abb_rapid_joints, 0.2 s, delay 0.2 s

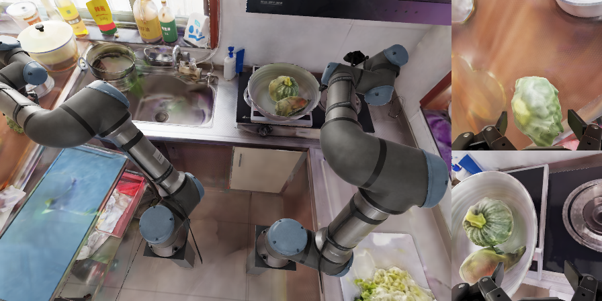R joints -105 -105 -89 -62 115 -16, 621 -409 280, 32 34 -88, 12 -94 -32, 87. L joints -29 -131 -58 -73 117 21, 404 910 224, -32 34 -88, 59 -66 -47, 87. Camera -188 -9 1055, 51 2 -86, 8 -100 2
T_ROB_R: MoveAbsJ [-105.1,-105.4,-88.9,-61.8,114.8,-16.1], vmax, fine, tool0;
T_ROB_R: g_MoveTo 87.4;
T_ROB_L: MoveAbsJ [-29.2,-130.6,-57.8,-72.7,116.8,20.6], vmax, fine, tool0;
T_ROB_L: g_MoveTo 86.8;

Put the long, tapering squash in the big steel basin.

T_ROB_R: g_MoveTo 87.6;
T_ROB_L: MoveAbsJ [-28.1,-131.7,-59.9,-69.4,116.3,21.6], vmax, fine, tool0;
T_ROB_L: g_MoveTo 87.3;
